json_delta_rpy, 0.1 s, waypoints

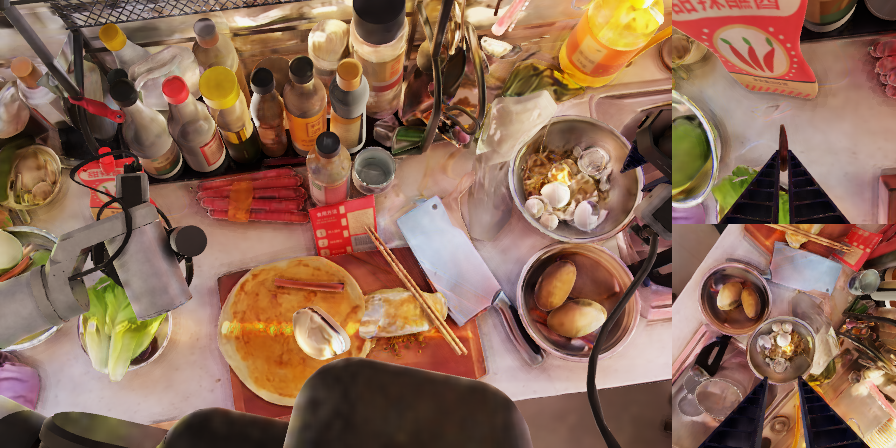R 424 -278 323, -5 19 -98, 50 85 14, 32. L 264 354 77, 19 34 -92, 30 -91 -27, 10. Camera 137 27 1096, 21 4 -98, 18 -98 0

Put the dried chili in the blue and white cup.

{"right": {"position": {"x": 0.2, "y": -0.6, "z": -0.7}}, "left": {"position": {"x": 1.5, "y": -7.9, "z": 8.0}, "rotation": {"roll": 1.9, "pitch": 1.2, "yaw": -5.3}, "grip": 0.07}}
